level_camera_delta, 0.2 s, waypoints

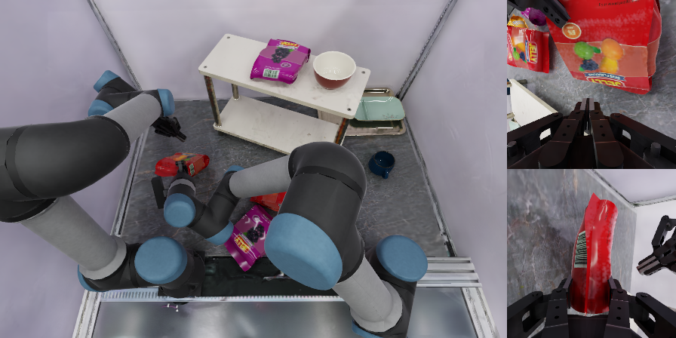R -272 816 466, -21 63 75, -7 -77 63, 35. L -296 793 599, 62 77 -16, -75 64 19, 1. Camera 947, -4 86 50, 100 5 0

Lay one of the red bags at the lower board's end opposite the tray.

R500500500500500500465 L502500500501500505540
